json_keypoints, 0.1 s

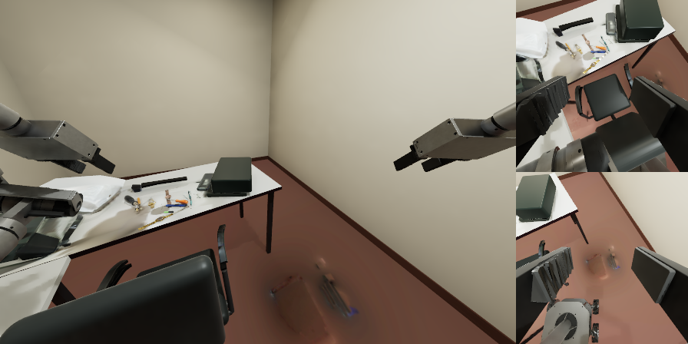R 545 -442 461, 65 3 -76, 0 -100 -4, 72. L 543 459 455, 62 3 -79, 2 -100 -2, 72. Base. Camera 121 0 648, 90 0 -44, 0 -100 0
{"right": {"points": [467.5, -446.1, 552.6, 545.1, -396.3, 463.0, 545.3, -488.2, 459.4]}, "left": {"points": [468.8, 455.3, 549.1, 543.7, 412.6, 453.8, 541.7, 504.5, 455.4]}, "base": [0.0, 0.0, 0.000]}

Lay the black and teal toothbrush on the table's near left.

{"right": {"points": [467.4, -445.8, 552.5, 545.0, -396.6, 462.8, 545.3, -487.8, 459.4]}, "left": {"points": [469.0, 455.2, 549.0, 543.8, 412.6, 453.6, 541.8, 504.5, 455.3]}, "base": [10.0, 1.0, -0.018]}
